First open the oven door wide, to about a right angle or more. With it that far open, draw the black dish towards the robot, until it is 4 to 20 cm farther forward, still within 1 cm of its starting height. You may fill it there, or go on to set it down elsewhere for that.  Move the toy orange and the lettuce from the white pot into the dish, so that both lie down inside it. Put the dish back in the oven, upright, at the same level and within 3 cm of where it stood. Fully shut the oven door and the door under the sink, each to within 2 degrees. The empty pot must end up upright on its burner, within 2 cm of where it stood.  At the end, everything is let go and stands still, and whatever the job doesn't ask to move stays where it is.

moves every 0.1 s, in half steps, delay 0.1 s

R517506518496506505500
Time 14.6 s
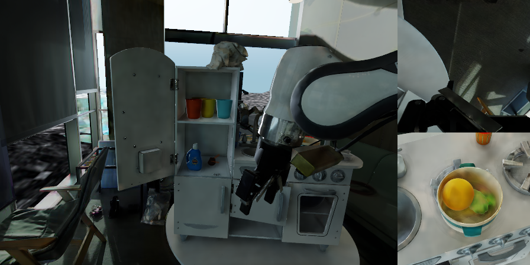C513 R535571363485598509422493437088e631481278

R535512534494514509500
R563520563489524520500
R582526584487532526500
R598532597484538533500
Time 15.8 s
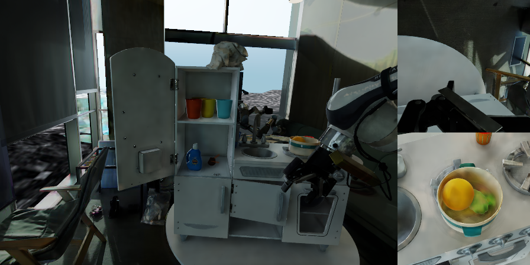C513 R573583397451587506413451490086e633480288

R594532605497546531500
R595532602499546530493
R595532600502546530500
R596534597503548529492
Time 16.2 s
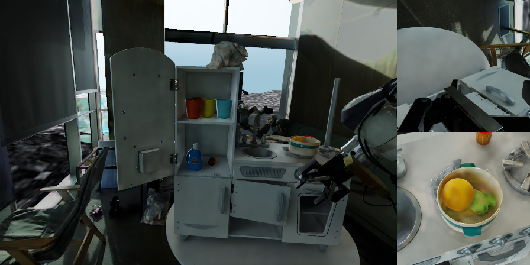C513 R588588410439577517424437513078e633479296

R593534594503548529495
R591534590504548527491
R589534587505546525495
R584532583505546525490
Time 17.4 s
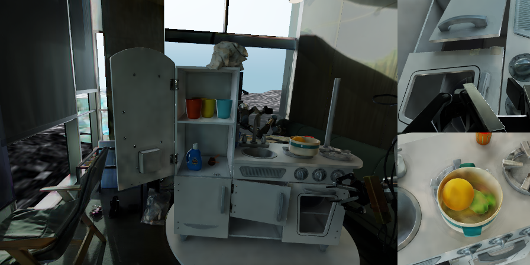C513 R627601440445544571488412545045e623483326

R569526554507532514500
R544516540506520508500
R525508529505510504500
R509500520
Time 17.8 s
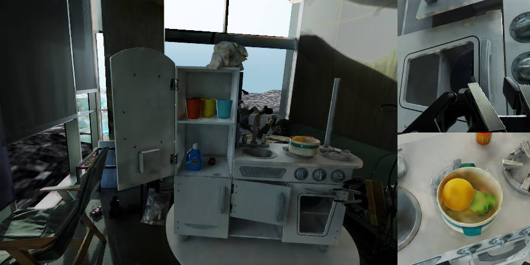C513 R636605446454539580502410544039e621486335

R504496517
R503494515
R504494512
R502498511
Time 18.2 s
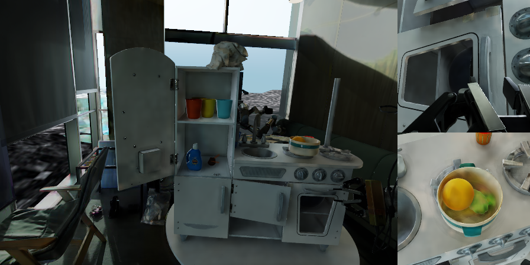C513 R637604447454538581502410543039e620487336

R502500506
hold
hold
hold
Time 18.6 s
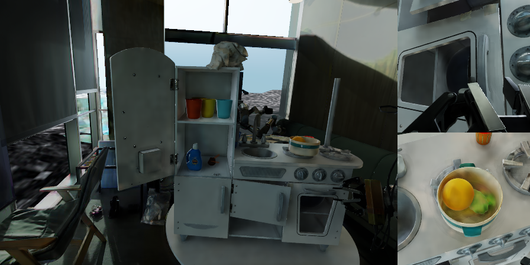C513 R637604448455537581503410543039e620488337

hold
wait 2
R489506512
R479514526
R467524544
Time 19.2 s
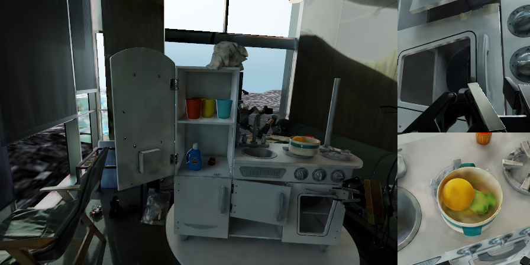C513 R637604449455537581503409542039e620488338

R458536556
R461538556
R465538551
R481528535
